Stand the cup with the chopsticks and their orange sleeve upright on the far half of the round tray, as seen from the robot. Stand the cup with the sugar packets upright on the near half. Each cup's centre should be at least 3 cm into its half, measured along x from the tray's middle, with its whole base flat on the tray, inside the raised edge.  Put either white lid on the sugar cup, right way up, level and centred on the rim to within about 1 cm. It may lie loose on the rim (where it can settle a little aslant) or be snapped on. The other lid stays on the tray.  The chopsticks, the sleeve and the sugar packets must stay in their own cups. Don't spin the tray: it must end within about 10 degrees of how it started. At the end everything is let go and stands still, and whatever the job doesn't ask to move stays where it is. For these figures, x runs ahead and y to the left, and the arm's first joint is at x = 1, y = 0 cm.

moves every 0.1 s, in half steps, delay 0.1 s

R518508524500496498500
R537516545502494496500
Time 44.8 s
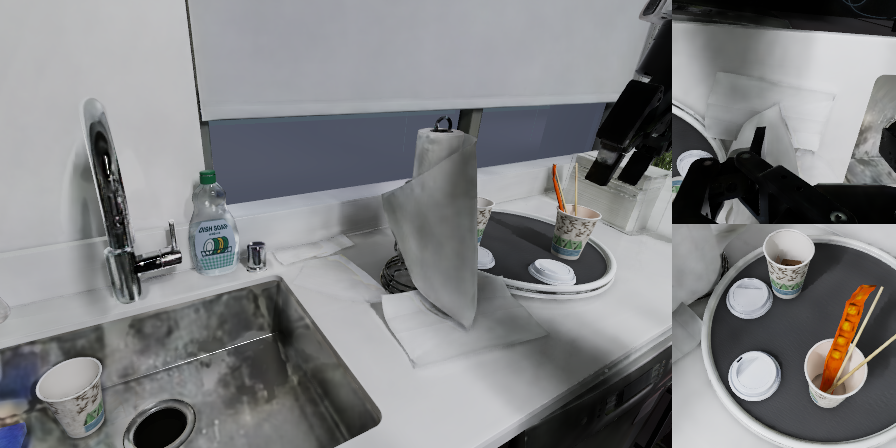C524 R578534354479598506418486445085e656455251

R539516549502492494500
R547518565502492494500
R551518575504490492500
R556518587504488492500
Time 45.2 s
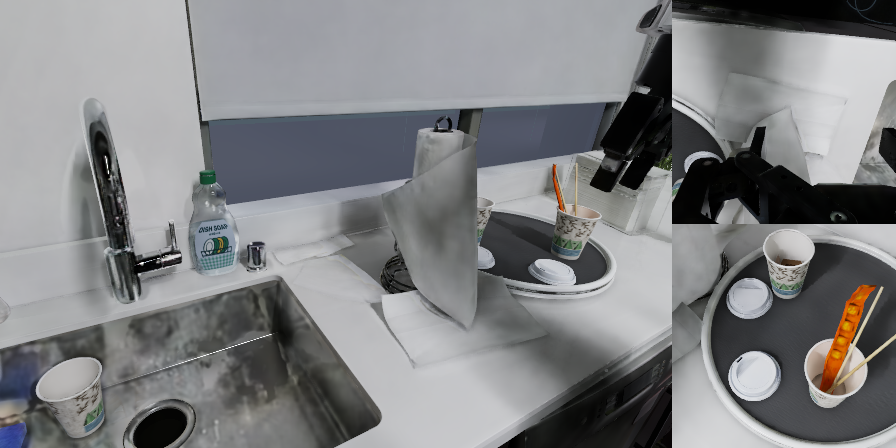C524 R584537360481598505419488442085e655454254

R541512571504490494500
R543514575504490494484
R546514579504488492485
R554518589506488490488
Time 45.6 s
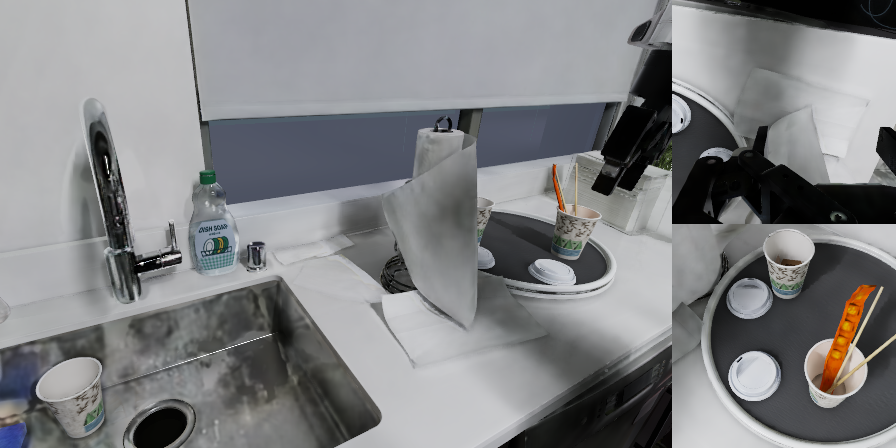C524 R590540369484599505421490439071e652452259

R541512573504490492500
R543514575504490492485
R546516579504488492485
R554518591504488492488
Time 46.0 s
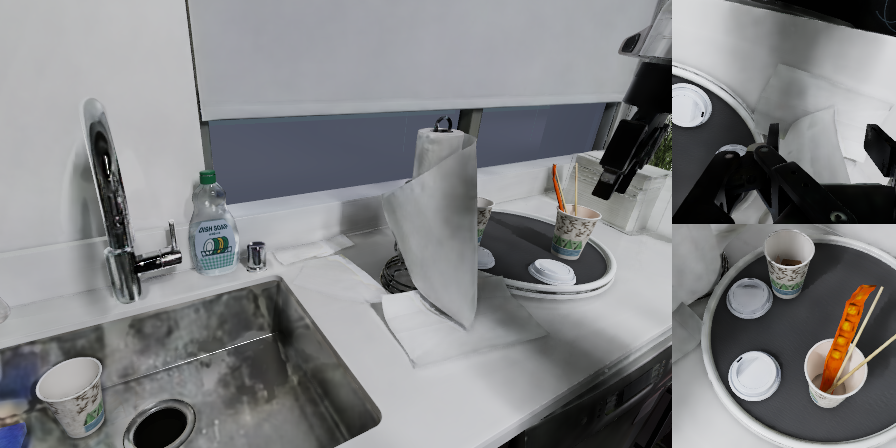C524 R596543377487599505424494435056e649451266

R543514573504490494500
R546516577504490492484
R546518581504488492484
R552520591506486490488
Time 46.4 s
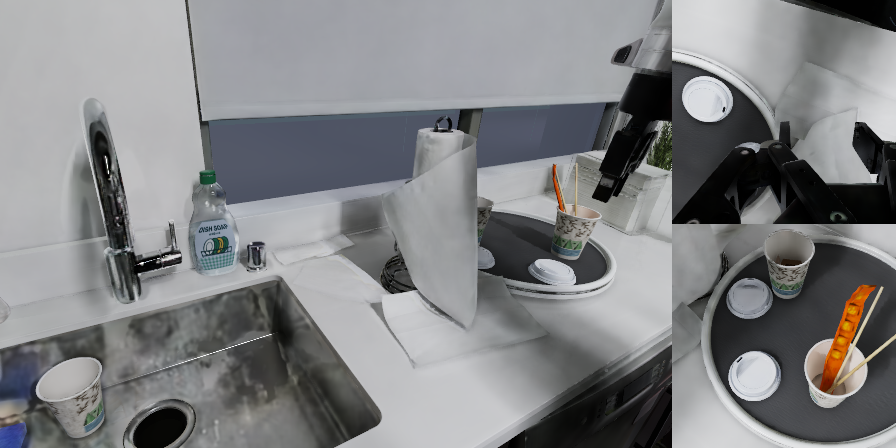C524 R603546386490599506427496432041e646450273

R541514575504490492500
R544518579504490492500
R546518583504490492500
R554520593504488490500
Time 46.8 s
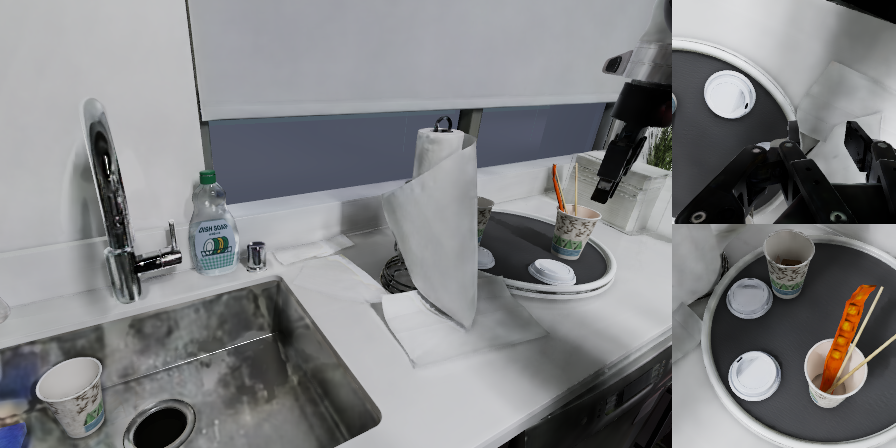C524 R608550395492599506430499429039e643450281

R543516575504490492500
R546518579504490492500
R546520583504488492500
R552522593506486490500
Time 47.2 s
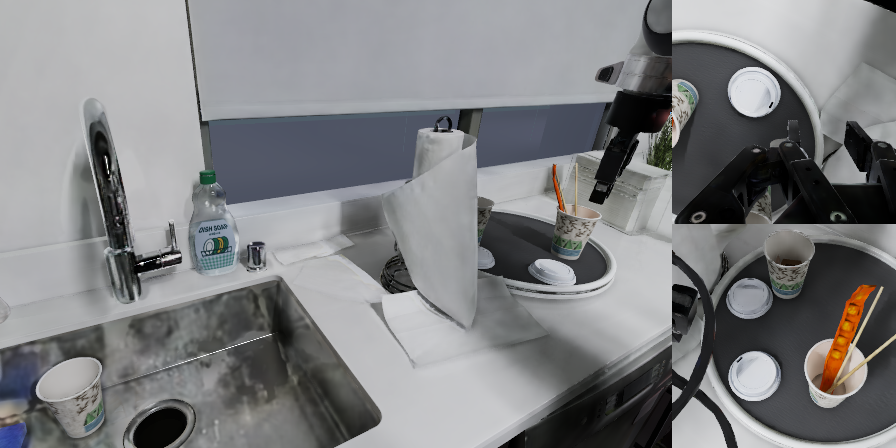C524 R614553404495600507433502426039e640451289

R542516577504490492500
R544520581504490492500
R544520585504488492500
R550524595506486492500
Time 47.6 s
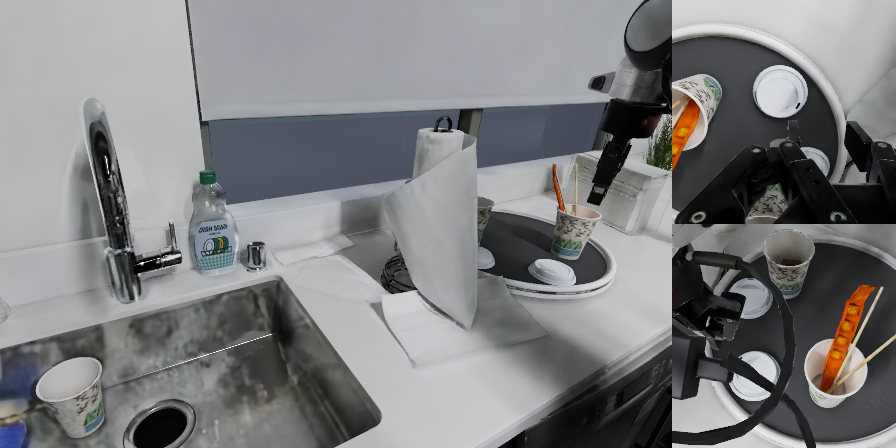C524 R620557414498600508437505423039e637453297

R540518577504490494500
R540522579504490494500
R538522581504490494500
R536520583504490494500
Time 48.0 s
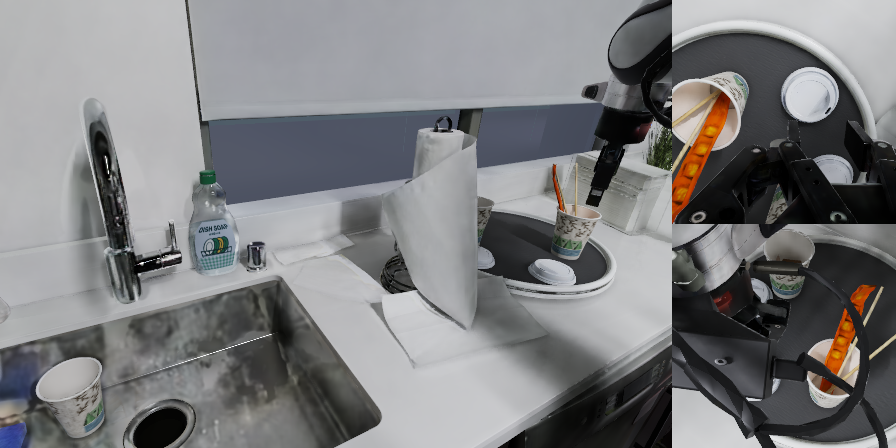C524 R626561423502600509441508420039e635455305

R534518577504490496500
R529518569504492496500
R523516562504492498500
R519512554504494500500
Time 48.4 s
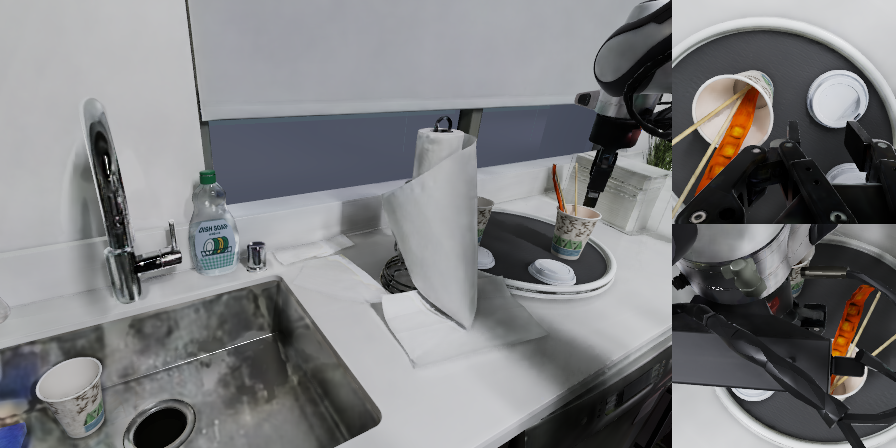C524 R630564430505599509444510418039e633459312

R515510546504494500500
R513506542
R513504538
R511504536502496500500
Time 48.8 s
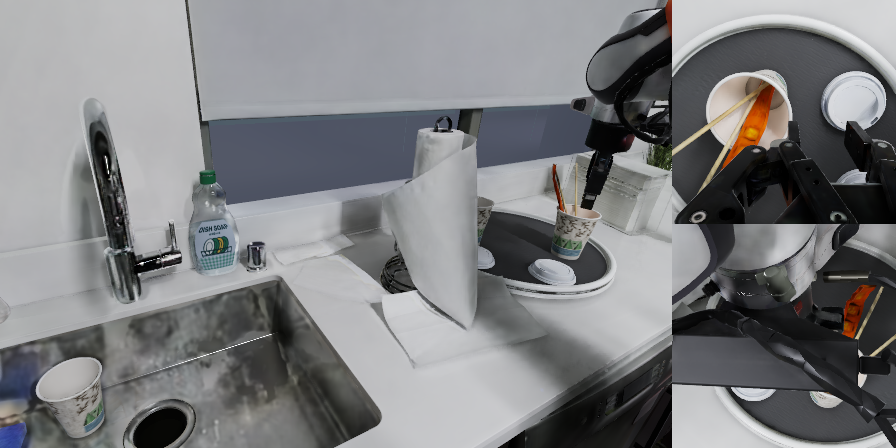C524 R632567434506599510446511417039e632461316

R513504536
R511502532
R509500528
R506496522
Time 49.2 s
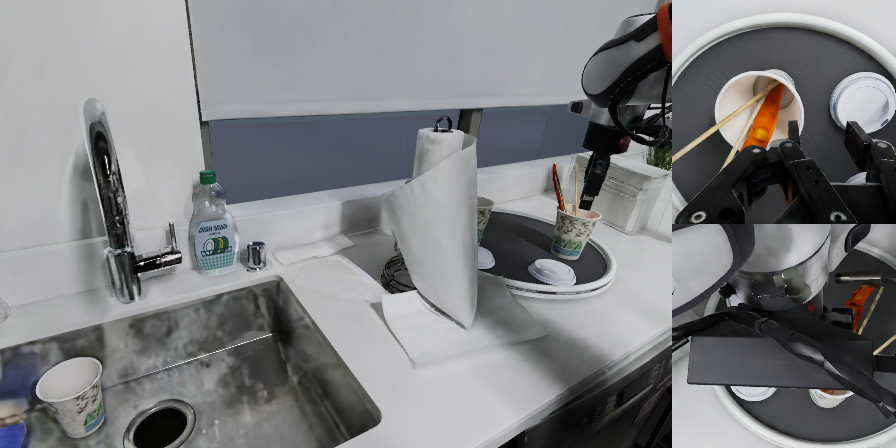C524 R633568437507599510446512416039e631462318

R504494518
R504494516
R504494514
R504494512
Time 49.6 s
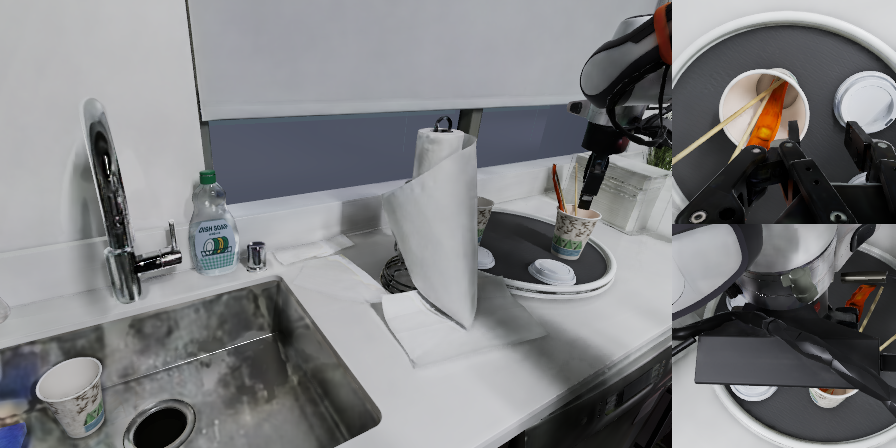C524 R633568438506599510447512416039e631463319

R502496508
hold
hold
hold
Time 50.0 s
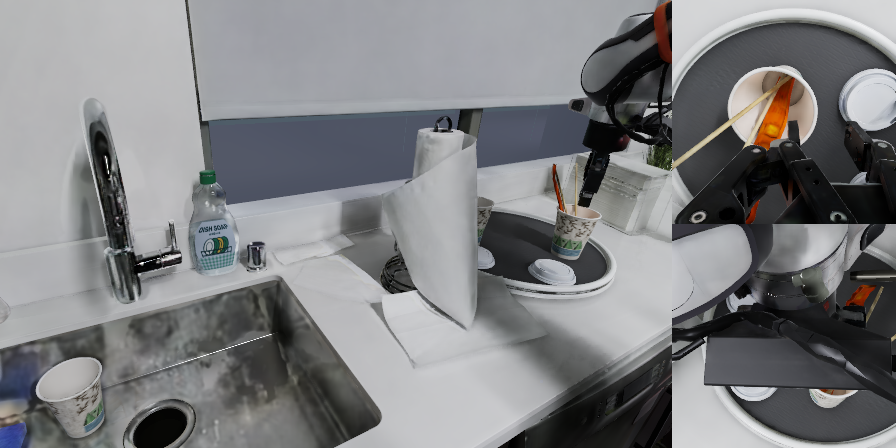C524 R634567439505599511447512416039e631463319

R498502496
R498500496
R498500496
R498500496
R498500496
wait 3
R502522502
R504540504
R506552506
R506546508
R508542512
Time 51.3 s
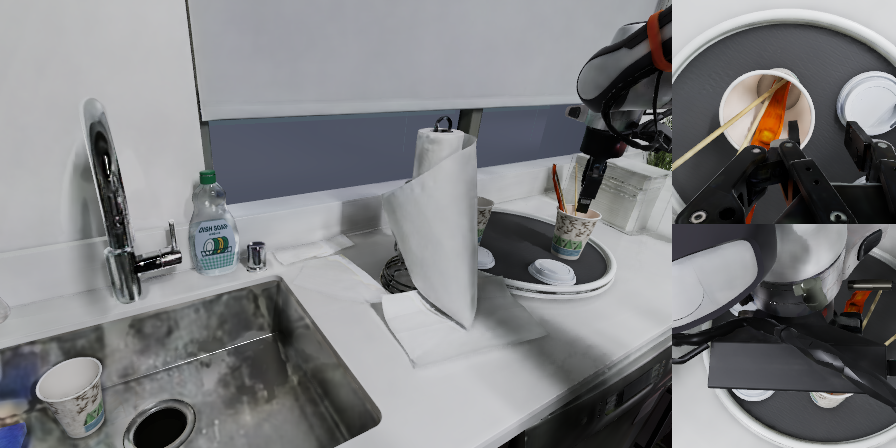C524 R633573439506599509447510416039e631464321

R506536512
R506532512
R506528510506498500500
R506526510506498500500
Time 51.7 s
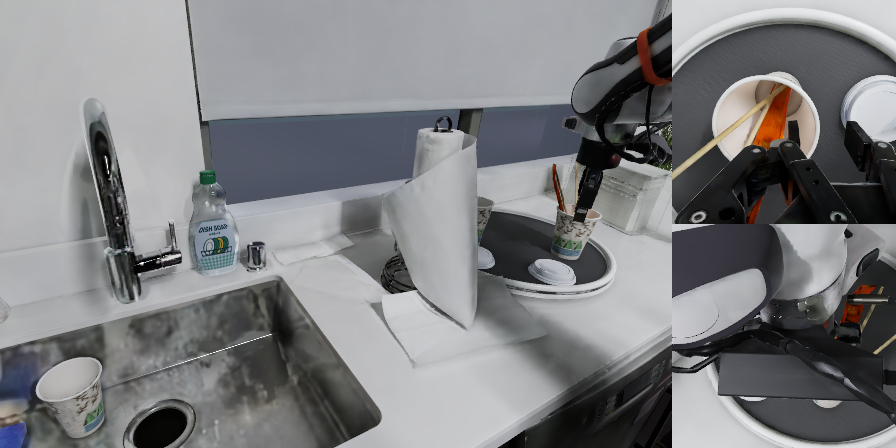C524 R634577439506599509447510416039e630466323

R504524508
R504524506
R504522506
R504518504
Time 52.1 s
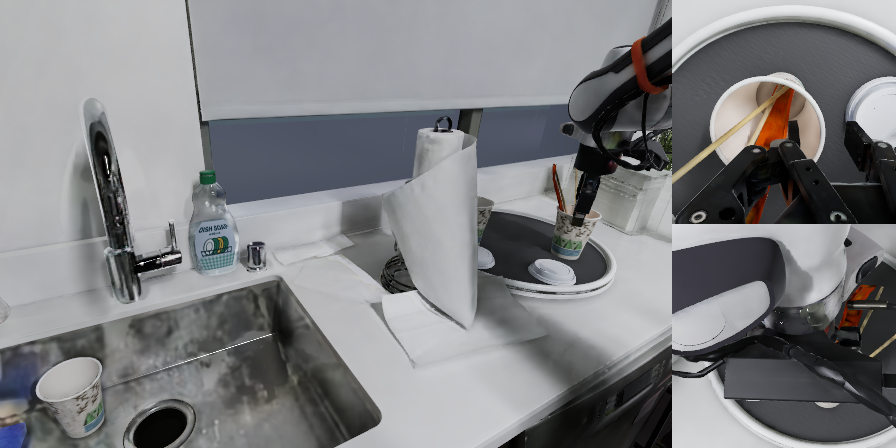C524 R634580440506599509447511416039e629467325

R504512504
R504508504
R504506504
R504504504
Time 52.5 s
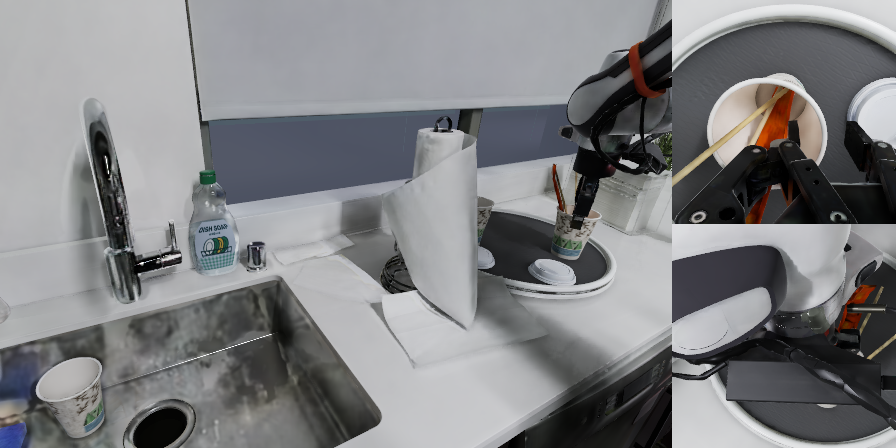C524 R634581440506599509447511416039e629468325

R504504502
R504504500
R502504498
R500500498500500502462
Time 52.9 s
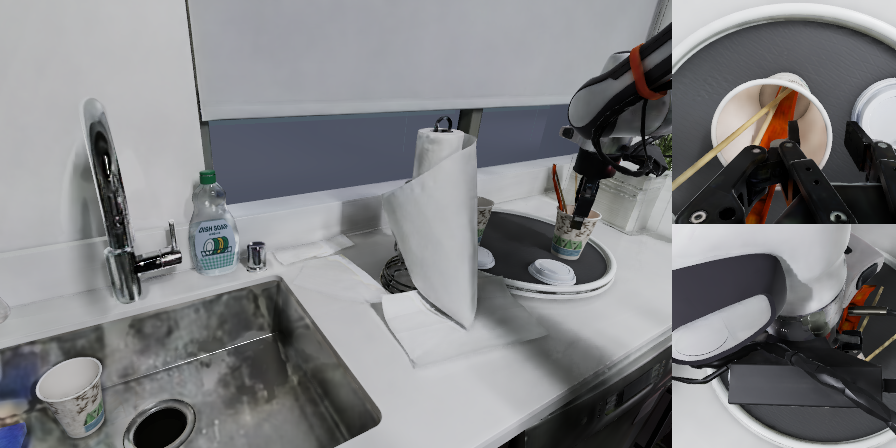C524 R635582441506599511447512416039e630468326

R500496498500500502462
R500494498500500500466
R500494498500500500475
R498494498500500500485
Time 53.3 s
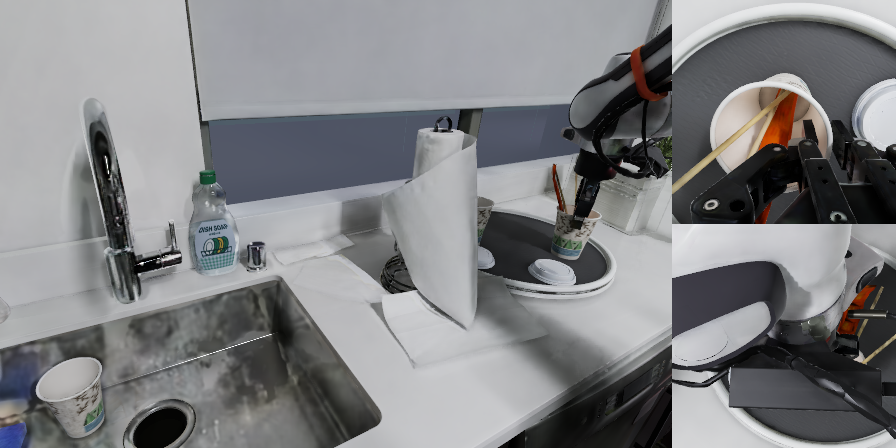C524 R635582441505599511447512416007e630468326

R498494498500500500494
R500494498500500500495
R500496498500500500495
R500498496
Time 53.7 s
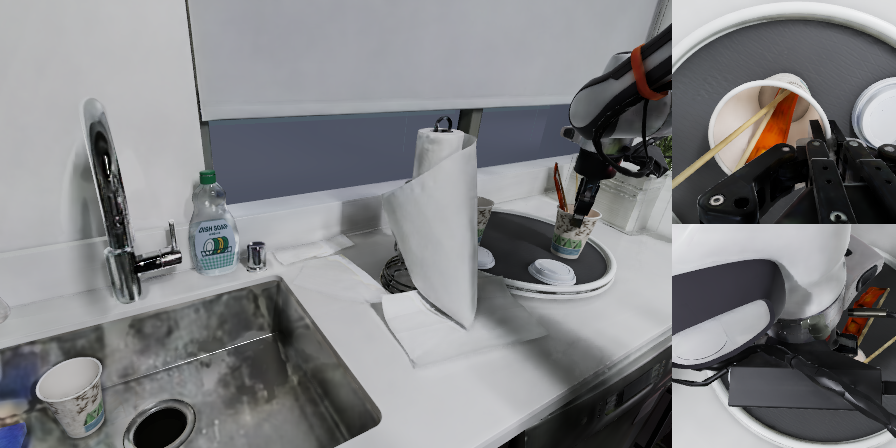C524 R634581441505599511447512416006e630468325

R500500496
R500500496
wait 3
R500482498
R500464498
R500446498
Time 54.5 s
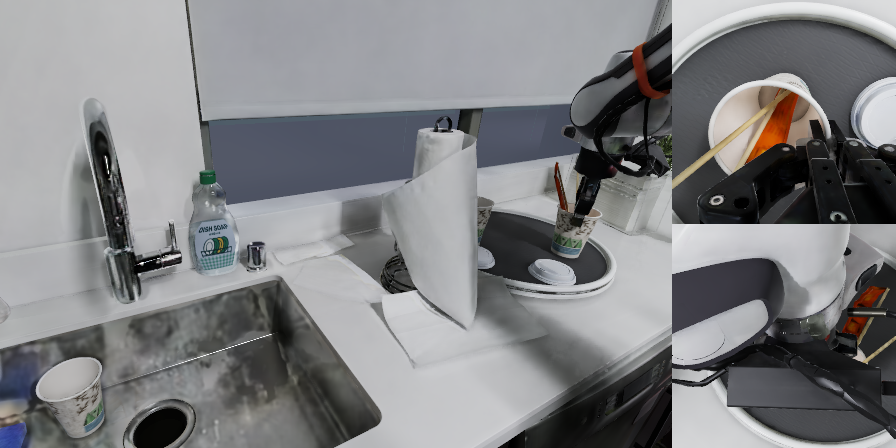C524 R634580441505599512447512416006e630467324

R502436498
R484440520498488498495
R467450545498478496495
R459466557498474496495
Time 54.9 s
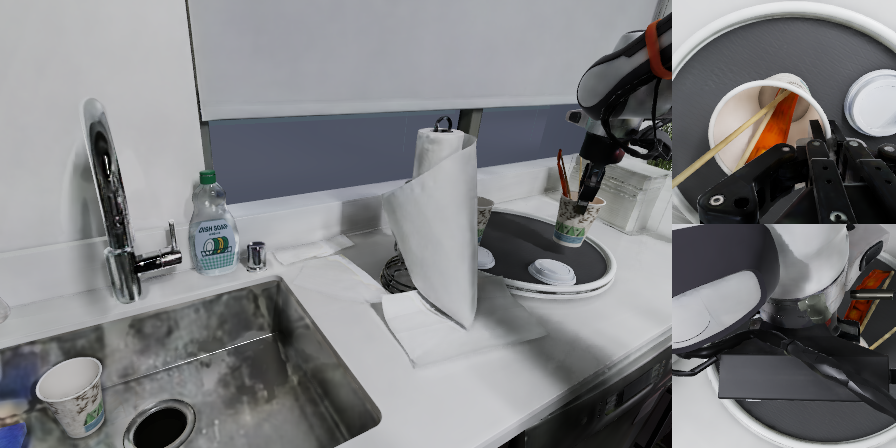C524 R632571441503599512450512414006e631465322

R449484571498470496495
R446502583498466496495
R444512593498464496495
R440520597498464496495
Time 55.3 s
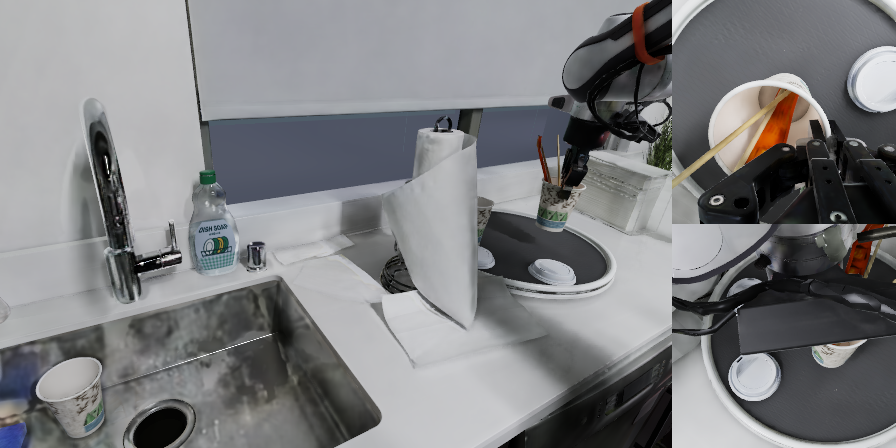C524 R623567448502599513465513407006e629468325

R436524601498464496495
R434526601498464498495
R438536593496464498495
R448544585496468500495
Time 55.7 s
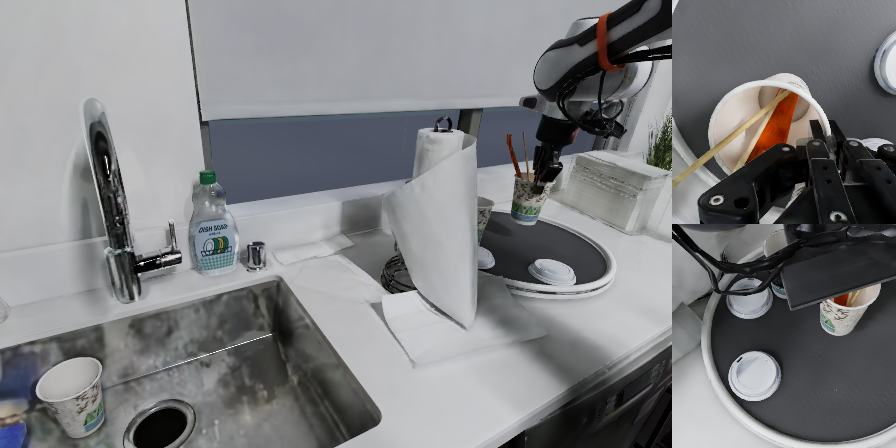C524 R615568457501599513481513403006e627474332

R457548573498472500495
R465546565498476500495
R477536548498484500495
R485534536498490500495
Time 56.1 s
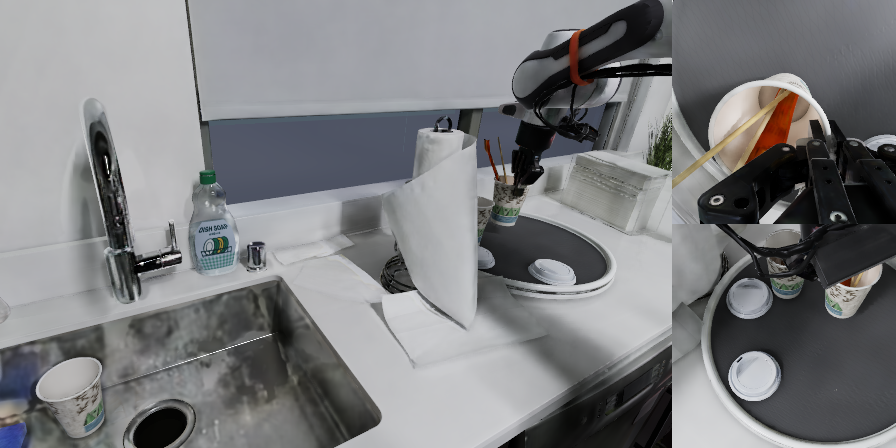C524 R608573465500599513496513401006e625483340

R491532526
R494534520
R496534518
R496534518
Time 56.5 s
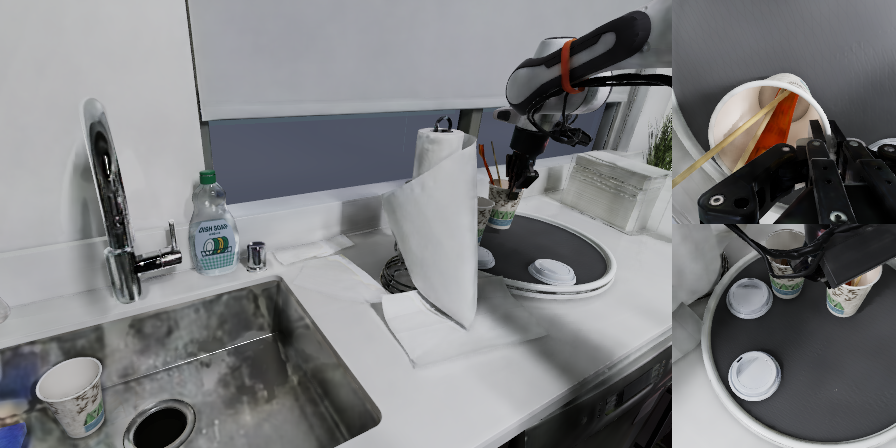C524 R608576466500599512498512401006e625486342

R496534518
R494530520
R494524520
R494518522
